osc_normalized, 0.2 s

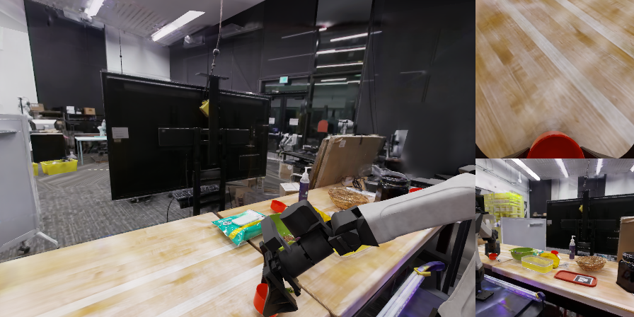R 322 182 28, 55 52 -66, 68 -73 -2, 59. Camera 121 506 422, 68 -71 -18, -71 -70 4

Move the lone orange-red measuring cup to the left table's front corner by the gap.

[-0.001, 0.002, 0.000, 0.003, 0.000, 0.005, 0.52]
